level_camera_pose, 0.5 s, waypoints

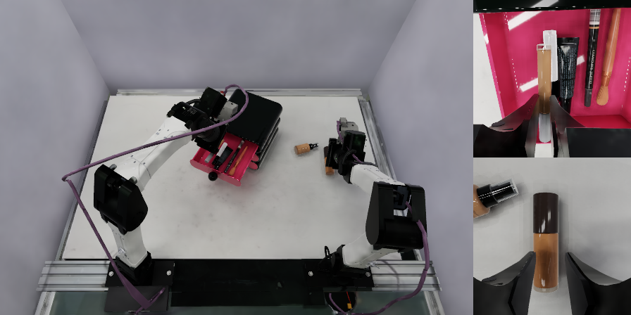R 352 903 537, 8 67 73, 100 -1 -9, 30. L -73 777 498, 22 90 37, 88 -2 -48, 13. Camera 965, 0 86 51, 100 0 0
R588726384508567573600499491030 L482694375522590537588498452013

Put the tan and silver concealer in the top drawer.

R587726386505566575600500493029 L482692377522588542589500455000
